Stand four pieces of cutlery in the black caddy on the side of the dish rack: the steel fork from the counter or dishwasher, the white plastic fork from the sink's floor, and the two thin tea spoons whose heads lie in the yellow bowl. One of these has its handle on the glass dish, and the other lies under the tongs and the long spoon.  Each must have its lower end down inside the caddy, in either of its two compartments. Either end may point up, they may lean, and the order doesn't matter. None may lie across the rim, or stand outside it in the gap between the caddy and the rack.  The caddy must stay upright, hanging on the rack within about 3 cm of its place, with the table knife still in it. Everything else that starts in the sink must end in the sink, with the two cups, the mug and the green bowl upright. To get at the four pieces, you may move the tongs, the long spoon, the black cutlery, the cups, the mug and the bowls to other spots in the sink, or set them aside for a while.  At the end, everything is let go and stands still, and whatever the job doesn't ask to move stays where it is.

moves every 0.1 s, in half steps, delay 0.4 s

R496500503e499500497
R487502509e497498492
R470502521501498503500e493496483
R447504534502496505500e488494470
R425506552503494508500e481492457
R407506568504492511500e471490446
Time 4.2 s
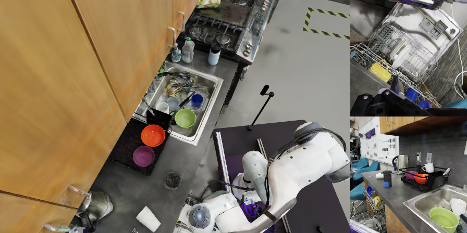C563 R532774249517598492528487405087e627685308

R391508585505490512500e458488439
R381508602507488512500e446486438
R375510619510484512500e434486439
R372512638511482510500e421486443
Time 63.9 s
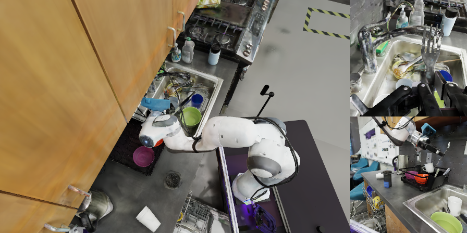C563 R488761406521546586598490482017e579684313

R493580474
R498580472
R500566478
R500552482
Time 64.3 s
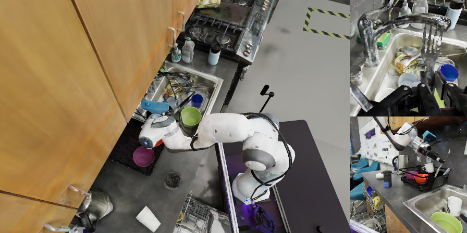C563 R486771406520548586598491483017e575686319

R502536487
R502524492
R504516493504498500516
R504512493504498500516
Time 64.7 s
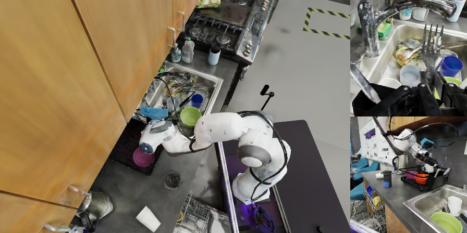C563 R485780403519548586598491483017e572688322

R504512493504498500516
R501512494504498502509
R501512494
R503512495
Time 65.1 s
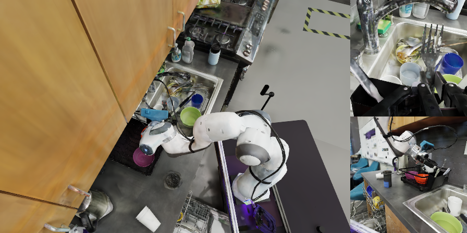C563 R485783403520548586598490483020e571689323

R504510497
R504506500
R505502503
R503500504
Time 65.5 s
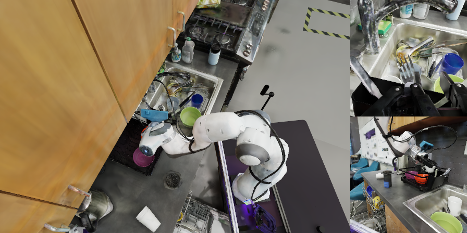C563 R484783402520547586598491483033e571689323

hold
R500472496
R502446487
R533426501
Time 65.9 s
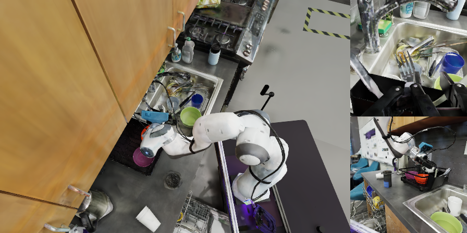C563 R485784402519546587598491483033e571689324

R568414516
R592422525
R602432528
R604442524
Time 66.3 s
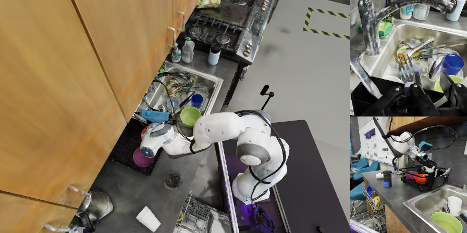C563 R485782402519546587598492483033e572688322

R577458511
R574460512
R574458512
R578456518
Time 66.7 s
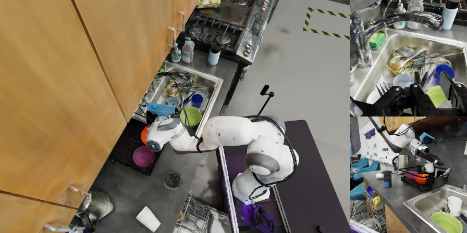C563 R493772406519545587598492482033e579684314

R566460515
R559462511497498501492
R548468506495496502492
R543472503495496502495
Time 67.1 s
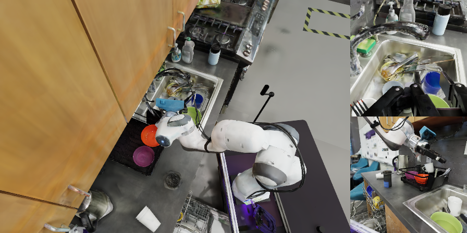C563 R505766411520545587598491482033e585682304

R538474503495498502500
R532476502
R526480502495498502500
R521484502494498504500
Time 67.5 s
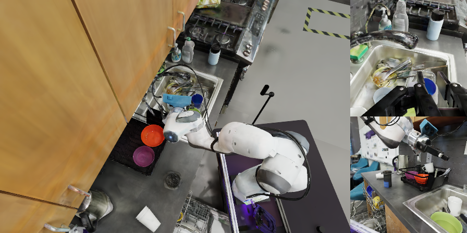C563 R513762414520544588598491482025e589682297

R520484501494498504500
R520484501494498504500
R520484501494498504500
R514486498494498504500
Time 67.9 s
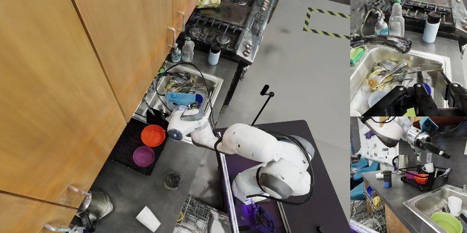C563 R518760415520544588598490482026e591682294

R508488497494498504500
R504490495495496502500
R503492495495496502500
R502492496494498504500
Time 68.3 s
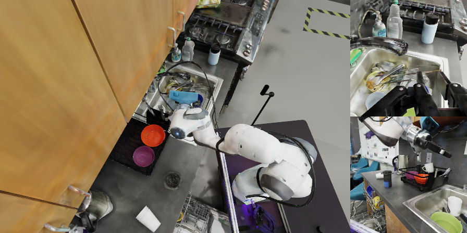C563 R521758416520544588598491482026e592682292

R502492496494498504500
R502492496
R500494496
R500498496
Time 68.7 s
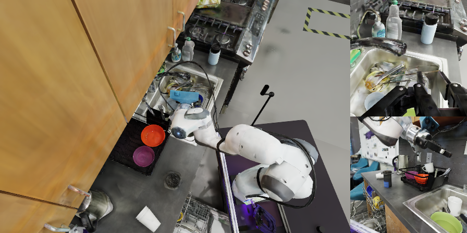C563 R521758416520544588598490482026e593682292

R497502496
R497504496
R496504498
R498504499
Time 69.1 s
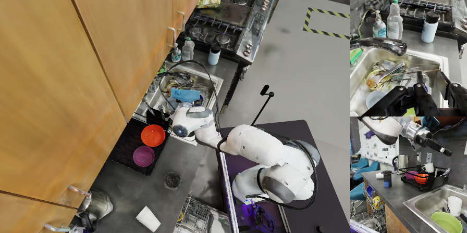C563 R522757416519546587598491483026e593682290

hold
hold
hold
R500502504499502502500e497500505
R503508513496508507500e494498517
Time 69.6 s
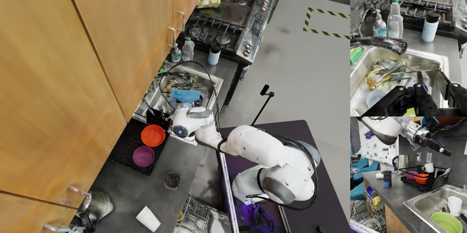C563 R522757416519547587598491484026e594682290

R507514526488516514500e490496533
R513524542482526522500e485496553
R517534560476536531500e478494576
R521546575471546537500e472496598
R526558588465554543500e467500617
R529572599461564548500e465506634
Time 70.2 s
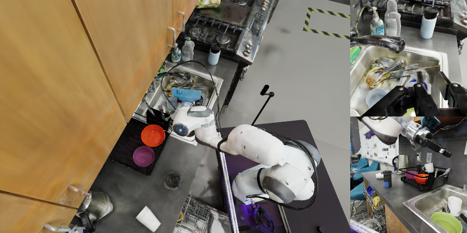C563 R523758416520550584598494480026e594682291

R535584606457570550500e463514647
R536594609457576552500e463524656
R534602608455580551500e464536660
R532608607455582551500e465546661
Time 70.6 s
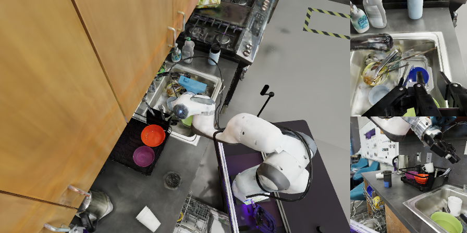C563 R528765424526567570591508459026e592681301

R532610607457584552500e472558662
R535610611457584550500e480568659
R537610610461584548500e485576653
R534606608462580546500e488584646
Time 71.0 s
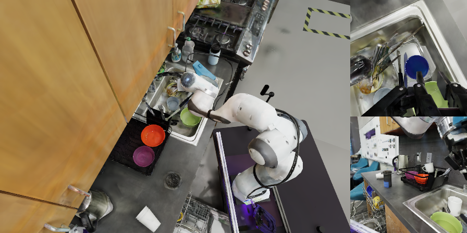C563 R536778437525587542566516427026e588684320

R533602605465576543500e492588634
R531594600469570540500e495590623
R529584595473564536500e500590609
R527574587478556531500e502586595
